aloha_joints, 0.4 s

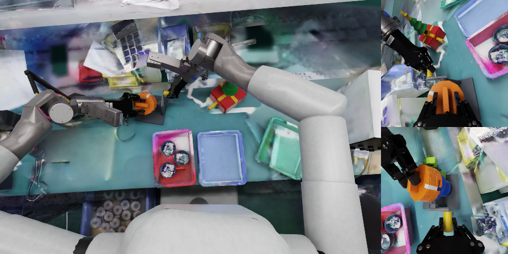R joints 88 5 -110 -55 69 35 44, 479 112 116, -8 52 -85, 97 -15 -17, 18. L joints -96 74 123 -96 -24 -30 -33, 418 212 147, 24 -76 -61, -82 17 -54, 35. Camera 138 3 855, 27 4 -96, 1 -100 -4
[-1.669, 1.300, 2.151, -1.681, -0.423, -0.516, -0.572, 0.49, 1.533, 0.089, -1.920, -0.963, 1.210, 0.605, 0.760, 0.26]

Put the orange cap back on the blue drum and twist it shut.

[-1.855, 1.420, 2.056, -1.781, -0.519, -0.399, -0.875, 0.50, 1.533, 0.089, -1.920, -0.963, 1.210, 0.605, 0.760, 0.00]
